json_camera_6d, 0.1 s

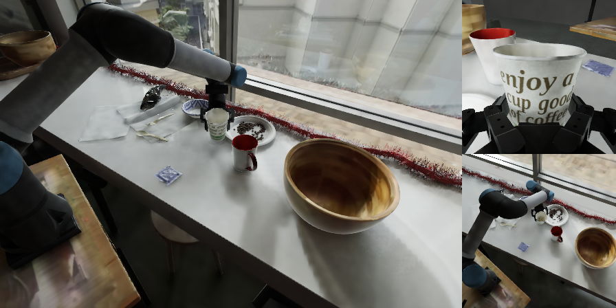R -54 -102 897, 4 89 -45, -100 2 -5, 72. Camera 589, 2 -74 -67
{"arm": {"position": [-0.054, -0.102, 0.897], "rotation": [0.042, -0.451, -0.892, -0.998, 0.015, -0.054], "gripper": 0.072}}

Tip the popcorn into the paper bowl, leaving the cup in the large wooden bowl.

{"arm": {"position": [-0.053, -0.119, 0.880], "rotation": [0.095, -0.348, -0.933, -0.993, 0.039, -0.115], "gripper": 0.072}}
